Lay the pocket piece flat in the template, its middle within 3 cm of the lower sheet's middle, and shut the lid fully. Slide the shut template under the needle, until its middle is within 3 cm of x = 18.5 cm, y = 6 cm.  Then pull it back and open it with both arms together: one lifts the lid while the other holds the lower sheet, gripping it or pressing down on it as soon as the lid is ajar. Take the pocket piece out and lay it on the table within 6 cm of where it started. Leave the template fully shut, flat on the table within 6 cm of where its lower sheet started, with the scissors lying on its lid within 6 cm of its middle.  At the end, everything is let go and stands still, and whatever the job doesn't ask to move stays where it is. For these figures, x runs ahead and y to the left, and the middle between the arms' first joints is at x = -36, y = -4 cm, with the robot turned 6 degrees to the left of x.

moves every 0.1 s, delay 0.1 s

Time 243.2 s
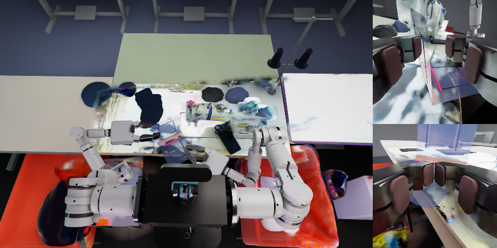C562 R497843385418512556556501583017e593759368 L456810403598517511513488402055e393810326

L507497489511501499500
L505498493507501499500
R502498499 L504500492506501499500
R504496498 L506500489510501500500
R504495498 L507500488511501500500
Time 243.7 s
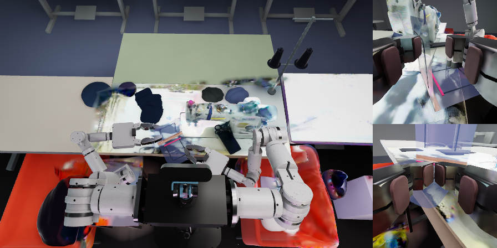C562 R498843385418513556556500583017e593759368 L459810398599513511511505401055e396812322

R503496499 L505500491507501499500
R506496497 L504501492506501499500
R509493495 L505501491508501500500
R511493494500499500500 L505502491508501500500
R511494494 L505502491508501500500
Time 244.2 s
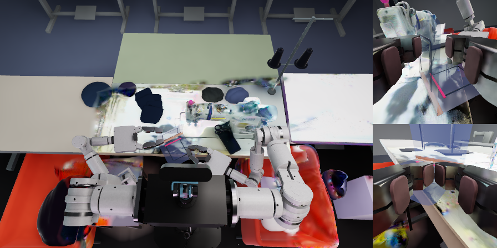C562 R501840383418513556556500583017e595758369 L462810393599510511509521403055e399814317

R509495496 L504501493506500500500
R509496496500499500500 L504501494505500499500
R511496495500498500500 L504502494505500499500
R512496495 L503503494505500499500e498503488
R512496494500499499500 L504503493506501499500e497503487
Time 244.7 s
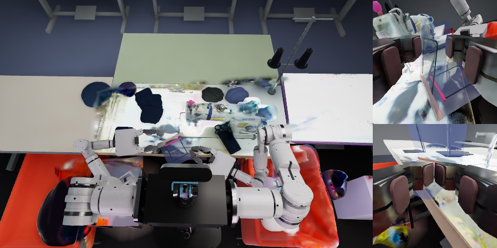C562 R507838380417513554554500584017e598756369 L464811389599506512509531405055e401815312

R512496494 L504504492506501500500
R511496495500499500500 L503504494506500500500
R511497494499498500500 L504503494506500500500
R512496494 L504503493506500500500
R512496495500499500500 L504504493506500499500e498502488
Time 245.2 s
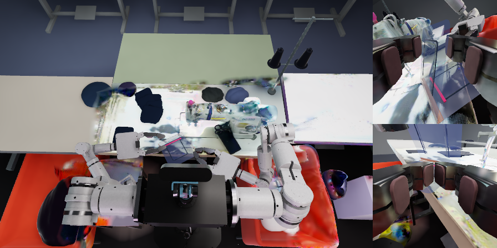C562 R513835377416514552552500585017e601754370 L465813385599505511508543410055e401816307

R512496494 L504504493506500499500e496502488
R512496494500498499500 L504504492505501500500
R511496495e500496501 L503504494505501500500
R511496495e500499500 L503505494506500500500
R512497493500499500500 L504505493506500500500
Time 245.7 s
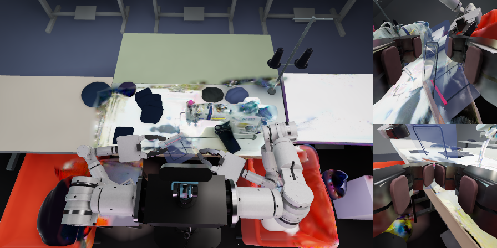C562 R519833373415515550550500586017e603753370 L467815382599503511508553415055e401817302

R512496494 L504505493506500500500e496502487
R512496494500498500500 L504506493506500501500e494502486
R512496494 L504507491505501501500
R512496495500499499500 L504506492505500500500
R511496494 L504506493506500501500
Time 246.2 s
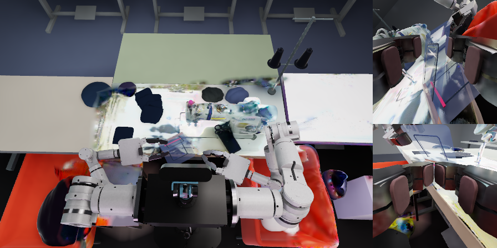C562 R525831369413515547548500588017e606753370 L469818378599502511508562422055e401817297

R512496494499499500500 L504507494506501502500
R512496494499498500500 L503507494506501501500e493501491
R512496494 L503507494506501501500e492501489
R512496494500499500500 L503508493505501502500
R511497495 L503507494505500501500
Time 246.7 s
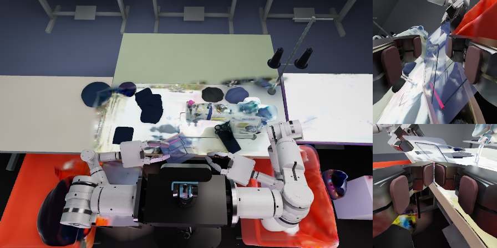C562 R531828366412515545546500589017e609752370 L471821375599502510505571430055e400817293

R511496495500498499500 L503507494505500501500
R512496494 L503508494505501502500
R512495494 L503508494506502503500e491501493
R512496494500499500500 L503507495506501503500e490501492
R512496494 L503509494505501502500
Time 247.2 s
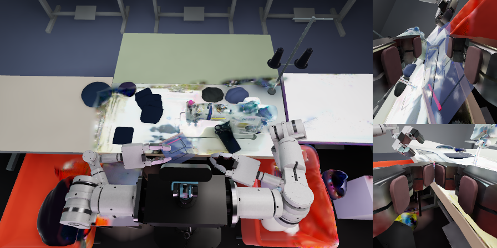C562 R537826362411516543544500590017e612751369 L472825372599505509502578438055e399818290

R511497494500498500500 L503508494505501502500
R511497494 L501507495502502503500
R512496495 L500506496498503503500
R512496494500499499500 L500506497497504503500
R512496494 L501506497498504503500e487500505
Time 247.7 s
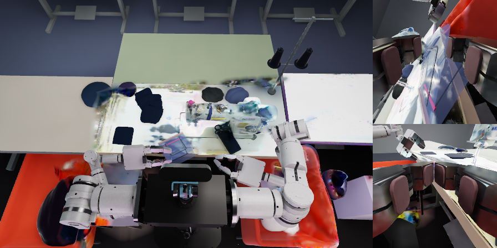C562 R543824359410517541541500591017e615751369 L473829370599509505496579439055e396818290

R512496494500498500500 L500506497498503503500e488500504
R511496494 L499506496497503504500
R506498498 L500508495495505505500
L500511494494507506500
L499512494494507507500
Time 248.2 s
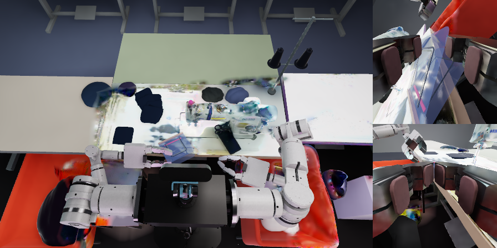C562 R546822356410517539540500592017e617751368 L473833367598517495484574434055e391818295

L494508494495505505500
L490504495497503503500
L488504495498502503500
L488505495498502502500
L491503497498502501500e499499507
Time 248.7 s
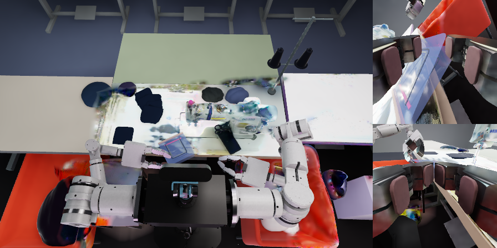C562 R546822356410517539540500592017e617751368 L468837364596524487474568431055e386817301

L491501497e500499505
L489499497
L487501497
L486501497
L486501496
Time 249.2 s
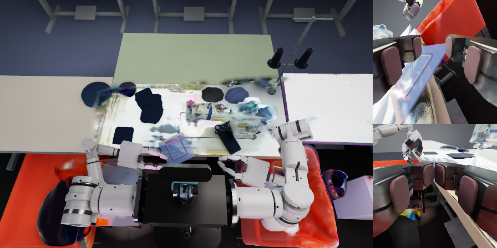C562 R546822356410517539540500592017e617751368 L462837362596524486473567431055e383817302

L487500496
L488500497
L490501498
L494497499501500501508e503500503
L496493500501500501508e505500504
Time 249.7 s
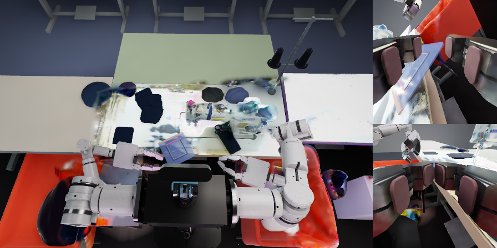C562 R546822356410517539540500592017e617751368 L456837360596525485472567431062e380816302

L498491502
L498492501
L498493501
L497494501500500500505
L498495501
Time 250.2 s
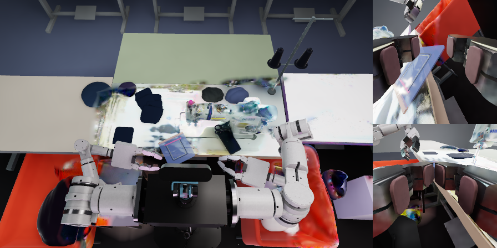C562 R546822356410517539540500592017e617751368 L455833361596525486472567431063e381816303

L498495501
L498495501
L498496501e506500505
L499497501e507500505
L500496501500500499505
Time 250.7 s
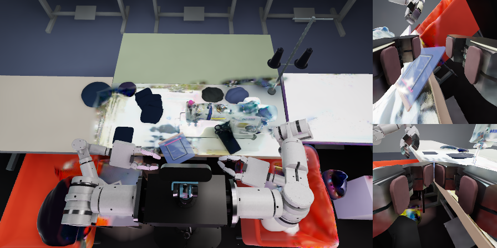C562 R546822356410517539540500592017e617751368 L454831361596525485472567431061e381816304

L499497500
L499498501
L499498501
Re504496500 L499497500
Re504496500 L499497500500500500506
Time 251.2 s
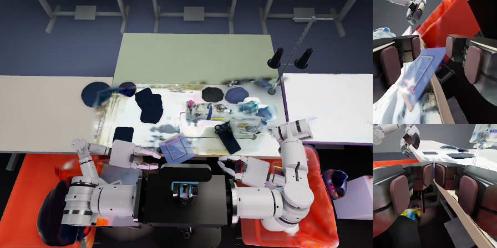C562 R547822356410517539540501592017e618751368 L454830361596524485472567431059e382816305

L499498501500500500505
L499498501e507500504
L499498500e508500504
L500497501
L500498501
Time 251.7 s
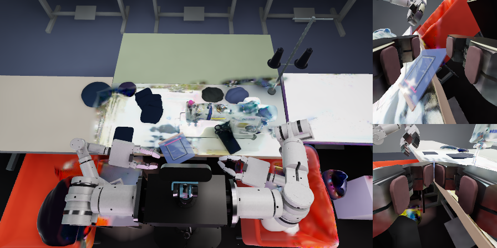C562 R547822356410517539540500592017e618750368 L453829362596524485472567431059e383816307

L499498501500500500505
L499498500
hold
hold
hold
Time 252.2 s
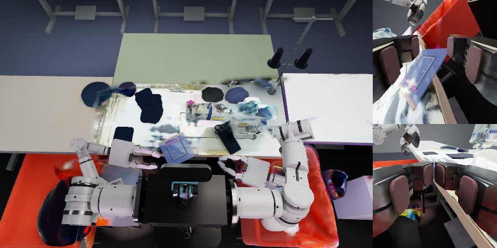C562 R547822356410517539540500592017e618750368 L453828362596525485472567431059e383816307

hold
hold
hold
hold
hold
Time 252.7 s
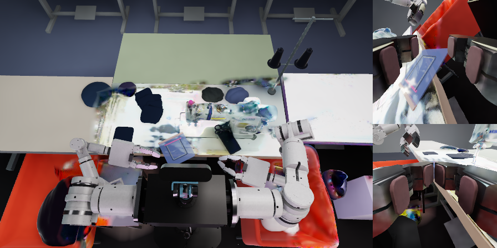C562 R547822356410517539540500592017e619750368 L453828362596525485472567431063e383816307

hold
hold
hold
hold
hold
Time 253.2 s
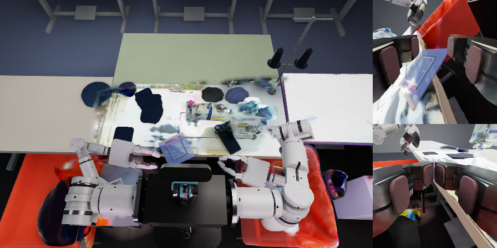C562 R547822356410517539540500592017e619750368 L453828362596525485472567431064e383816307

hold
hold
hold
L500500500500500500505
hold
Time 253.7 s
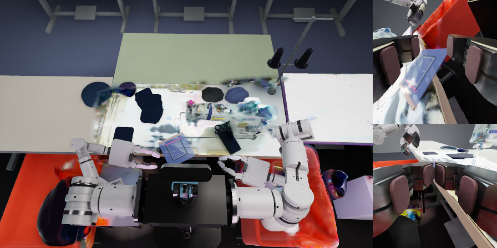C562 R547822356410517539540500592017e619750368 L453828362596525485472567431064e383816307

hold
hold
hold
hold
L500500500500500500505
